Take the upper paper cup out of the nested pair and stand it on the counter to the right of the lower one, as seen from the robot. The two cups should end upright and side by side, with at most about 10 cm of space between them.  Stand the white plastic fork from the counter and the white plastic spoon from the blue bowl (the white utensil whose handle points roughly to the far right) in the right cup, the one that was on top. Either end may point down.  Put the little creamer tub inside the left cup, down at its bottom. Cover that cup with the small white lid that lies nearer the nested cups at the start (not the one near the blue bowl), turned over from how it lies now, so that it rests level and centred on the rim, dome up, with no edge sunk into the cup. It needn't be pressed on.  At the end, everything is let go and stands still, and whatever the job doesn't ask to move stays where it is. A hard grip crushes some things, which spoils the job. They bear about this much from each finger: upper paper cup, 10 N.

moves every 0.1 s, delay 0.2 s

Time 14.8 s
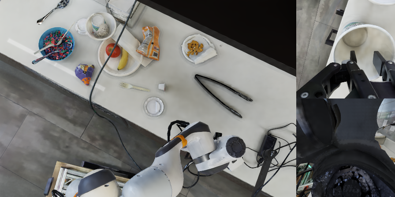C578 R572823256501600500517500599034e472707213

R449449533499503501500
R438466547498503500500
R432481554498503500500
R429494555497503500500
R428500552497503500500
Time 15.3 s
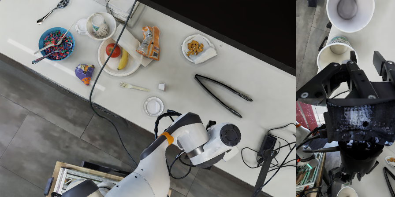C578 R562806266499600503517498598034e463704207

R429502551497504500500
R431501550498504500500
R432500551498504500500
R432499552499504500500
R432499554499504501500
